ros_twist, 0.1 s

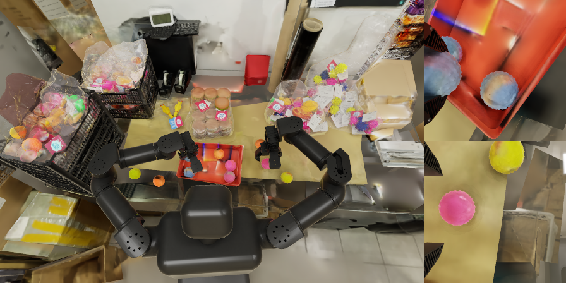R 398 -323 98, 0 -12 -99, 1 99 -12, 82. L 436 93 108, 22 8 -97, -35 94 0, 47. Camera -96 -15 1198, 49 -2 -87, -6 -100 -1

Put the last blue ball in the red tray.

right_twist: {linear: {x: 0.003, y: -0.020, z: -0.004}, angular: {x: 0.00, y: 0.00, z: 0.00}}
right_gripper: {position: 0.082}
left_twist: {linear: {x: -0.003, y: -0.020, z: 0.000}, angular: {x: 0.00, y: 0.00, z: 0.00}}
left_gripper: {position: 0.004}
